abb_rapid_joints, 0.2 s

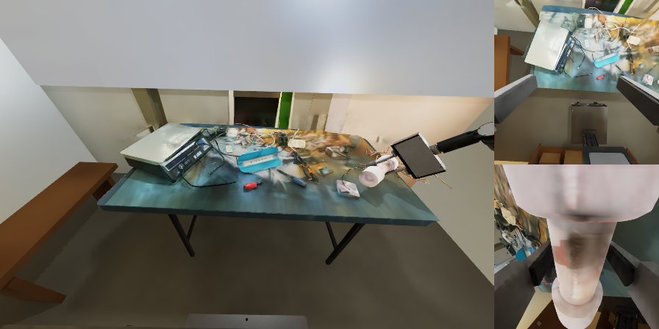R joints 4 29 -14 -59 131 66 37, 688 -575 101, 32 49 -81, -66 -50 -57, 47. L joints -59 102 65 -9 -165 117 -18, 618 205 644, 38 0 -93, 1 -100 0, 82. Torso joints 374. Base. Head 0 42. Camera 142 -1 582, 76 1 -65, 1 -100 0
T_ROB_R: MoveAbsJ [4.1,29.0,-13.9,-59.2,130.9,65.9,37.1], vmax, fine, tool0;
T_ROB_R: g_MoveTo 47.2;
T_ROB_L: MoveAbsJ [-59.5,101.8,65.2,-9.1,-165.4,117.5,-17.9], vmax, fine, tool0;
T_ROB_L: g_MoveTo 82.0;
Set_torso [373.5];
Set_base [0.0,0.0,0.0];
Set_head [0.0,42.0];

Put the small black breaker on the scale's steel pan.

T_ROB_R: MoveAbsJ [9.3,29.0,-13.7,-58.9,129.5,70.6,40.1], vmax, fine, tool0;
T_ROB_R: g_MoveTo 3.1;
Set_head [0.0,41.9];
